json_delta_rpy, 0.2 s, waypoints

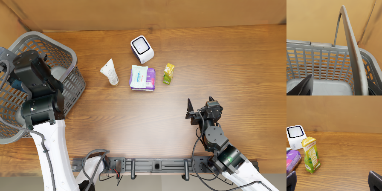R 247 -169 197, 98 9 -17, 9 -100 0, 85. L 299 438 418, 52 81 -27, 85 -51 10, 50. Camera 28 35 899, 33 3 -94, -1 -100 -4

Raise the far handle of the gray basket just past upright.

{"right": {"position": {"x": 0.0, "y": 0.1, "z": 0.1}, "rotation": {"roll": 0.0, "pitch": 0.3, "yaw": 0.1}, "grip": 0.85}, "left": {"position": {"x": -15.2, "y": 7.3, "z": 5.8}, "rotation": {"roll": 1.3, "pitch": -0.4, "yaw": 0.1}}}
